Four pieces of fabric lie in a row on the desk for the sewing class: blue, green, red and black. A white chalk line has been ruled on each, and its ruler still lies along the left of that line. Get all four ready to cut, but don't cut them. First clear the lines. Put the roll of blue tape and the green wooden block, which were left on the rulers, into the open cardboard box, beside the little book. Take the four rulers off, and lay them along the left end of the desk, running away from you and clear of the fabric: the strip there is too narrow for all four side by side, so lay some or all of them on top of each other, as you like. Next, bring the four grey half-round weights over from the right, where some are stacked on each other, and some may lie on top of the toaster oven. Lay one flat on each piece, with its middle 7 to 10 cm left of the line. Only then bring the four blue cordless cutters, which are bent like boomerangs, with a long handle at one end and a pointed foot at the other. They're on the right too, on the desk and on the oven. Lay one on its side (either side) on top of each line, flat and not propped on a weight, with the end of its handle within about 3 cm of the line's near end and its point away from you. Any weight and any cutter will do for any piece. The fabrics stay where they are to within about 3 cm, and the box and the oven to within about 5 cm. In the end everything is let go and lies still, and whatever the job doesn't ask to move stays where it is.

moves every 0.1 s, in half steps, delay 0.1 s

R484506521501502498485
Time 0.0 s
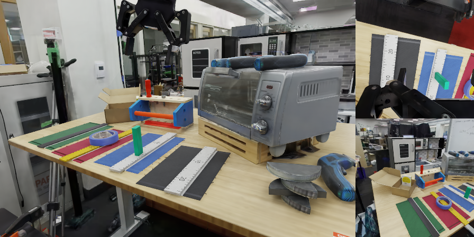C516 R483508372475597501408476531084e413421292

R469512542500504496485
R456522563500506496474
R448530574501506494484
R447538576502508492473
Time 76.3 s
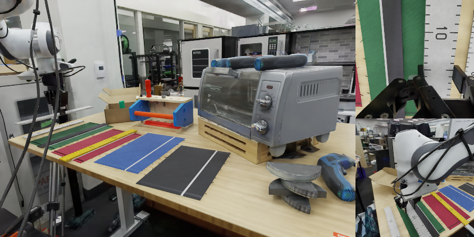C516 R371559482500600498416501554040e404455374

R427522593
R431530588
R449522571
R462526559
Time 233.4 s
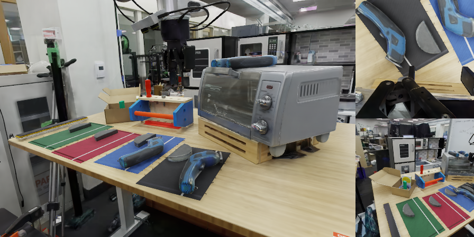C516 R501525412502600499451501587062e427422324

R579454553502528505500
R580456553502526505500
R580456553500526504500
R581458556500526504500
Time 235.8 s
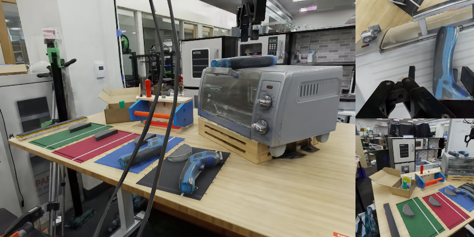C516 R553498426501600499487501599062e462450351

R505522534
R501520532
R499520531
R499520531
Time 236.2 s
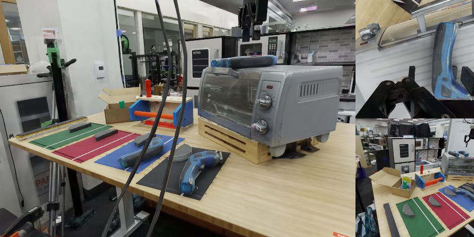C516 R554498427501600499488501599062e464453352

R501518528
R501514519
R501506512
R500498504
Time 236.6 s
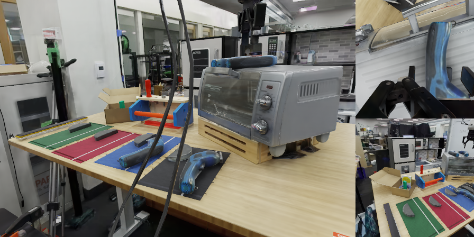C516 R554501430500600500489500599062e465456354

R498492499
R499494497
R498496495
R497500496
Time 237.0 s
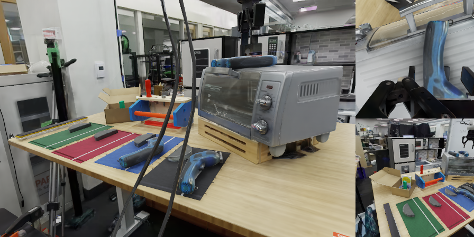C516 R554501431501600500490500599062e465457355

R497502496
R497502496
R497502496
R497502496
R497502496
R498524499
R502542501
R503540504502498501500
R504540505
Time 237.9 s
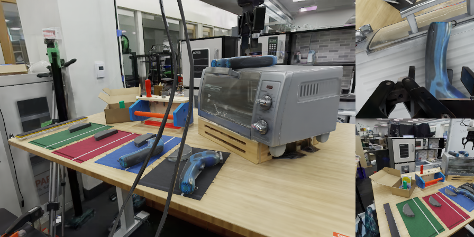C516 R554504430499600499490501599062e465457355

R502536505
R502532505
R498528504504496497500
R497522505502496496500
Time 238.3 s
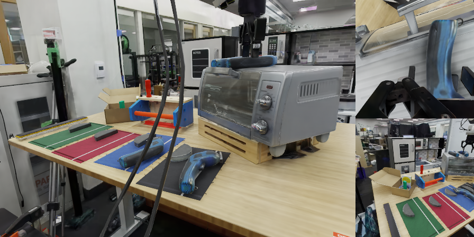C516 R555511430498600499491501600062e465456355

R495518504502496496500
R497514505502494496500
R499514506503496495500
R500508504503496495500
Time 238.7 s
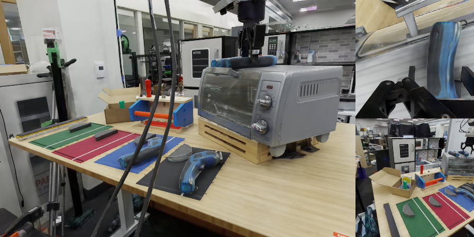C516 R554514430498600499491501600062e464455354

R500508504503496495500
R501506503502496496500
R501504503502496496500
R502500505502494496500
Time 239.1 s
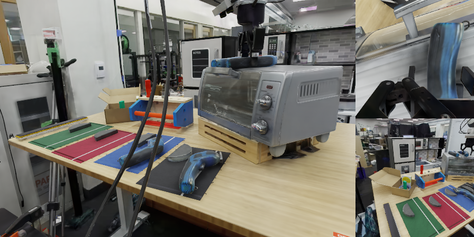C516 R554516430498600499491501600062e464454354

R503498506503494495500
R503496506503494495500
R503496506503494495500
R501496503502496496500
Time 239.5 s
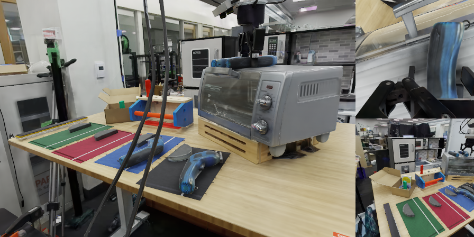C516 R554516430499600499490501600062e463454354

hold
hold
hold
hold
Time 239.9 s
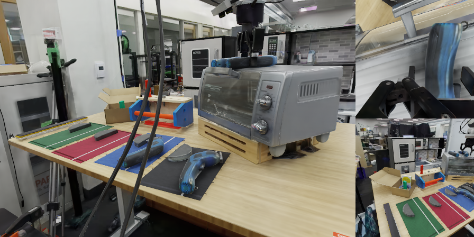C516 R554516431500600500489500599062e462452354

hold
hold
hold
hold
R502500501498500499460
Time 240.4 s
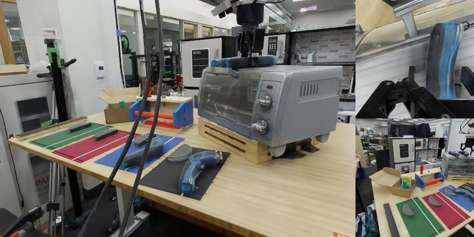C516 R554516430500600500489500599062e462452353

R502500501498500499460
R502500501500500500460
R502500501500500500460
R502500501500500500461
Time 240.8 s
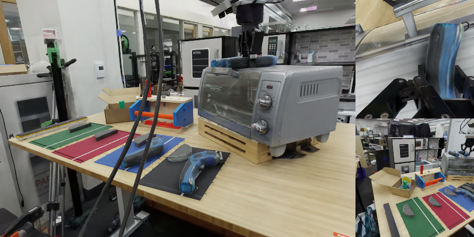C516 R554516430500600500489500599037e462452354

R502500501500500500466
R502500501500500500466
R502500501500500500466
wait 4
R502484501
R500466500
R481444497500496500490
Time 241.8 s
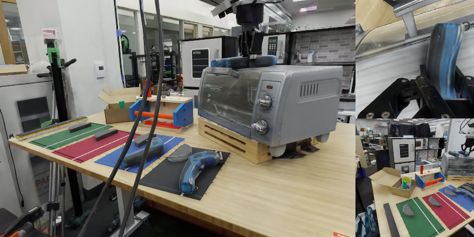C516 R554516431500600500489500599034e462452354

R463428494
R437428487499492502490
R414432482499492502490
R398448476499490502490
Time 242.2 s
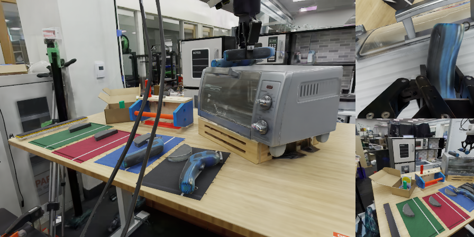C516 R551508431501600501487500599034e460449352

R385462469498490504490
R383476466499490502490
R383484466502490501490
R383490466502490501490
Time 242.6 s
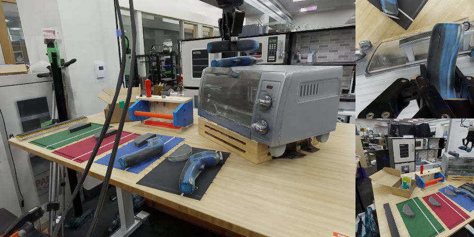C516 R538503430500600499482501598034e451440348

R383494466502490501490
R382494467502490501490
R382494470503490499490
R384494471504490497490
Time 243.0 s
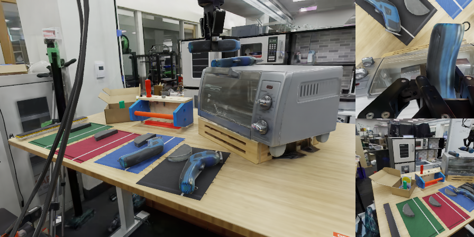C516 R523502427499600498476502597034e442431341

R384494471504492497490
R386498472504492497490
R388502473504492497490
R392516477504492497490
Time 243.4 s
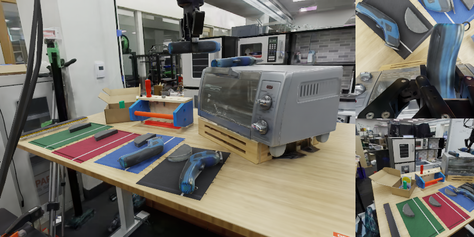C516 R508503424498600498469501595034e434426333

R395528481504494497490
R401538486504494497490
R405544488504494497490
R410548491505494496490
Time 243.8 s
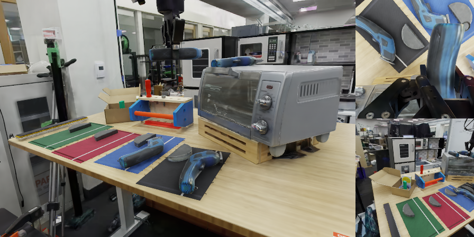C516 R494507423497600498463501593034e428423327

R412550492505494496490
R412548495505492496490
R412548495503492495490
R414546496503492495490
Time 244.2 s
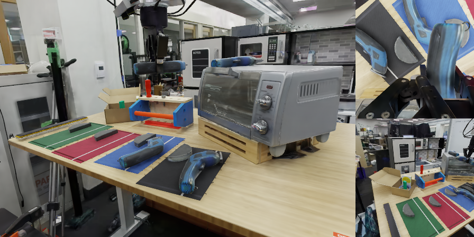C516 R482517423498600498457501590034e424422324

R416548497505494496490
R417548495505494496490
R419548496505494496490
R419546496504494497490
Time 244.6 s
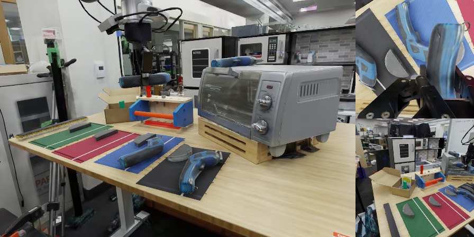C516 R472525424498600498452501588034e422421323

R419546496504494497490
R418546498504494497490
R418546498506496497490
R420546498506496497490
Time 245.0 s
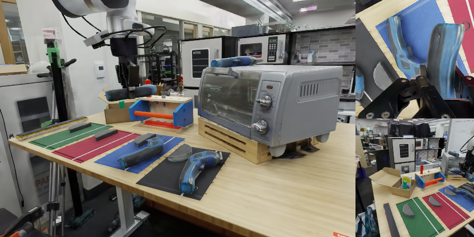C516 R459535424499600497446501584034e420421323

R420548498505496498490
R420548498505496498490
R420550501504496497490
R421554504504496497490
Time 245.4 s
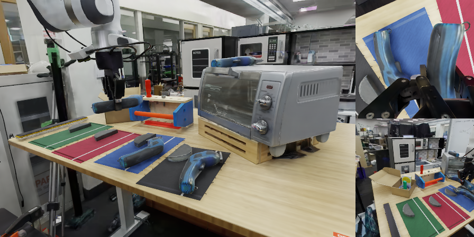C516 R447543423499600498441501581034e419421324

R425560506503496499490
R428564508503498499490
R433568508503498499490
R437572508504498497490
